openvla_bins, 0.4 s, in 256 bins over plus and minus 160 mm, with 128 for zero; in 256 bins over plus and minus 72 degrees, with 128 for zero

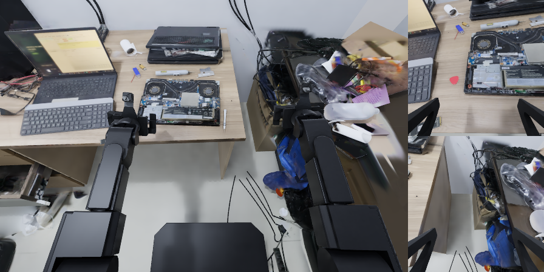R 304 -98 629, 10 -49 87, 99 -5 -15, 99. L -236 -71 643, -9 -45 89, 99 5 13, 99. Base. Camera 655, 0 -50 -87

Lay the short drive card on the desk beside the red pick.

128 128 128 128 128 128 253 128 128 128 128 128 128 255 143 121 128
